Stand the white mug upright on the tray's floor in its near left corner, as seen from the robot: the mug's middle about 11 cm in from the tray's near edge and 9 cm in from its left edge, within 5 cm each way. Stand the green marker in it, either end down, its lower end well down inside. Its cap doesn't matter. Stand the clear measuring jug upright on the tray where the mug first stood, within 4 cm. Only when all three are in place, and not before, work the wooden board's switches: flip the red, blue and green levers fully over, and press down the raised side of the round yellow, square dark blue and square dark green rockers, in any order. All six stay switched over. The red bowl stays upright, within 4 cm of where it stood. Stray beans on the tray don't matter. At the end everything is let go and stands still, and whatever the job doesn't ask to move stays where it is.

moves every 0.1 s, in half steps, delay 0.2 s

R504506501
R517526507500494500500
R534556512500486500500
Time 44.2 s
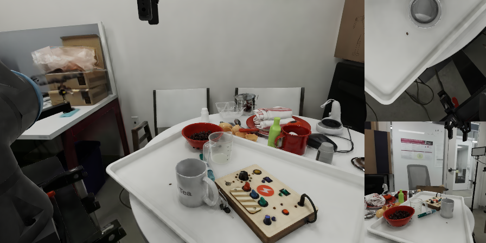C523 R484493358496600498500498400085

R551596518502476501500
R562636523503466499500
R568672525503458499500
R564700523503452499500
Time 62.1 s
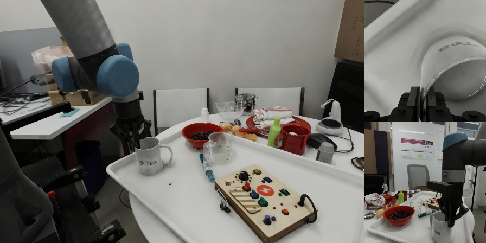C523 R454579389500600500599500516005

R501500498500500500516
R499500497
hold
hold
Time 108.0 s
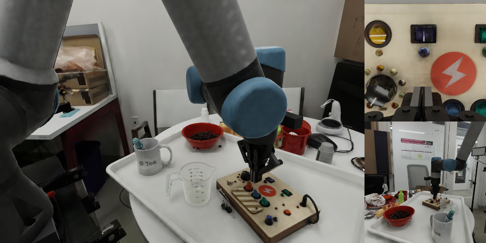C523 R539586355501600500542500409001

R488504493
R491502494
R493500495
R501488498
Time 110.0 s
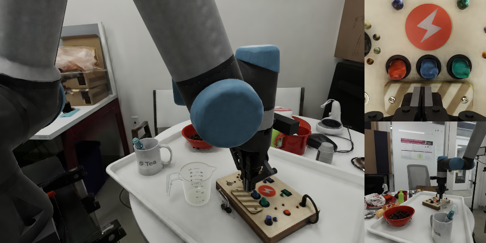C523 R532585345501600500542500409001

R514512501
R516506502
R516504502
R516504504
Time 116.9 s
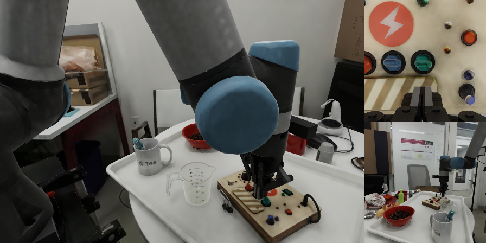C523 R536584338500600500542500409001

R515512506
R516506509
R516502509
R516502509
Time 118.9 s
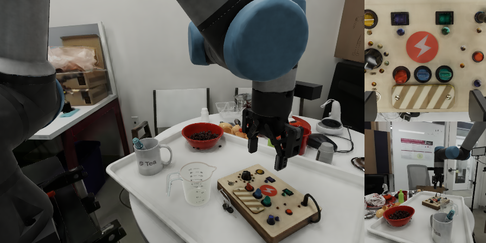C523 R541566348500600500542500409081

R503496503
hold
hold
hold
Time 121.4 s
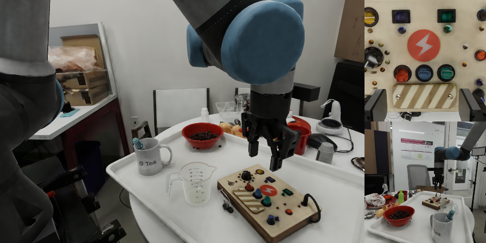C523 R539569347500600500542500409045

R480534492500498500460
R483530493500500500469
R482532491500500500484
R482534491500500500494
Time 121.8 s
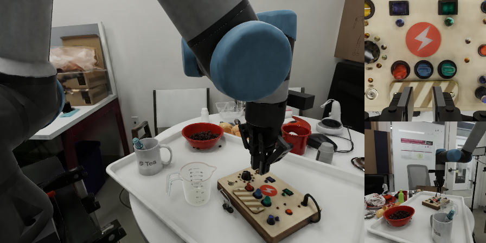C523 R537573346500600500543500410005

R484530491
R482532491
R480534490
R483528493
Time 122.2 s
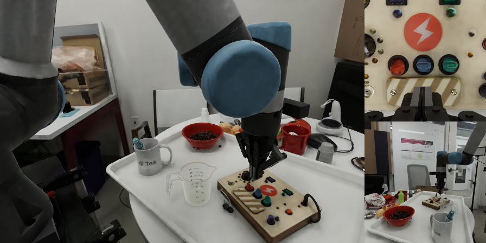C523 R535576345500600500543500410001

R487534495
R493536497
R496542499
R498544499
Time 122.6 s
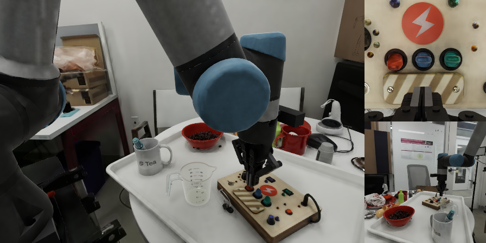C523 R533580344500600500543500410001

R506536502
R511528504
R515518506
R519510507
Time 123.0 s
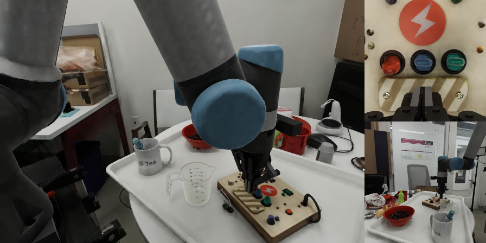C523 R533585344500600500543500410001

R518504509
R518500509
R518500509
R519498512
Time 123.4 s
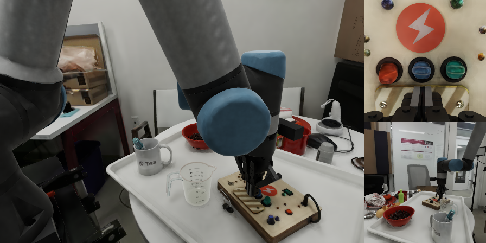C523 R534587345500600500543500410001

R515498510
R512498509
R503490503
R496482500
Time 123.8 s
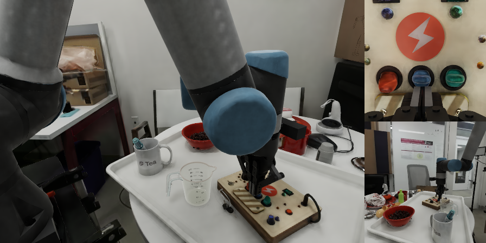C523 R536587345500600500543500409001

R501446503500500500540
R507412505500500500540
R526378515500500500540
R545354522501500498540
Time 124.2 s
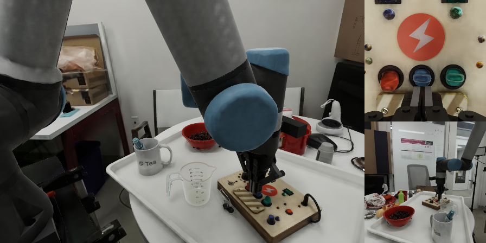C523 R536584345499600500543500409001

R543380522501500498540
R532412517501500498540
R521444513501498498540
R512468507501498498540
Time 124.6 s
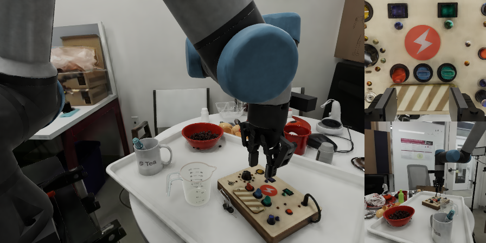C523 R540570347499600500542500409041

R507480505501498498530
R505488504501500498515
R503492503
R503494503
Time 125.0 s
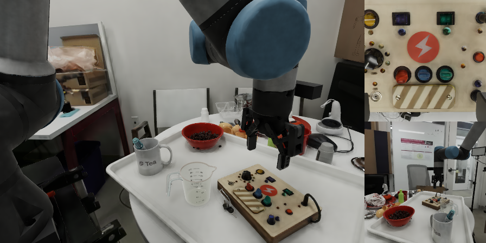C523 R541566348499600500543500410081

hold
hold
hold
hold
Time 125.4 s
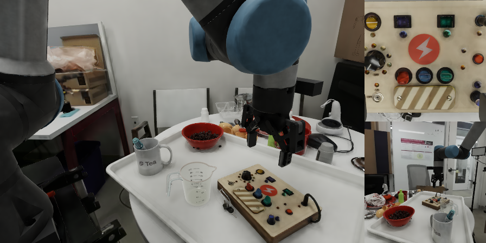C523 R542565348500600500543500410085

hold
hold
hold
hold
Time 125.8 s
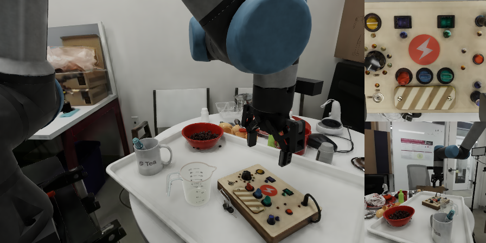C523 R542565348500600500543500409085

hold
hold
hold
hold
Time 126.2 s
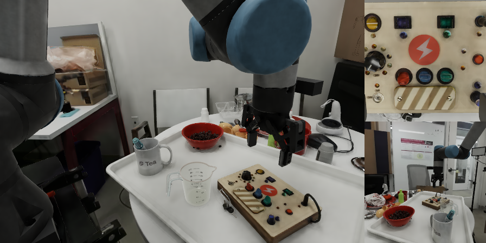C523 R542565348500600500543500409085

hold
hold
hold
hold
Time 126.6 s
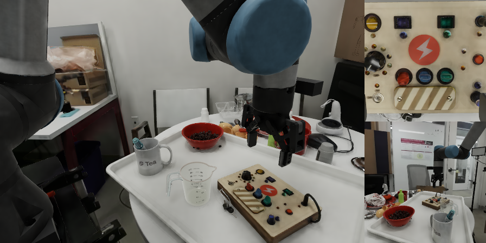C523 R542565348500600500543500409085

done
